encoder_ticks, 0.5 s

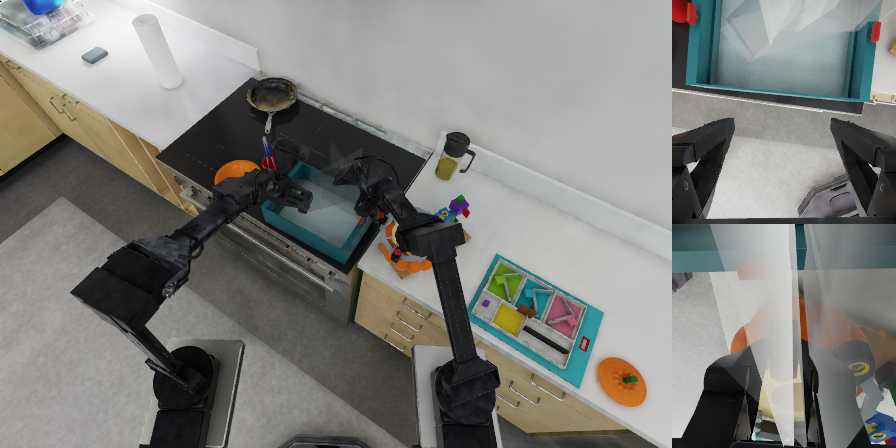R joints 21 53 -36 -8 82 -36, 490 -133 148, -11 -19 -97, 86 -51 1, 22. L joints -25 6 14 1 40 -1, 431 109 303, 43 -19 -88, -39 -92 1, 78. Camera -99 -23 1082, 51 2 -86, 5 -100 1
2288,2650,1636,1954,2983,1637,22,1761,2117,2206,2060,2502,2038,78

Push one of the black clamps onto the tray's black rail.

2338,2453,1896,1879,2767,1704,0,1761,2117,2206,2060,2502,2038,78
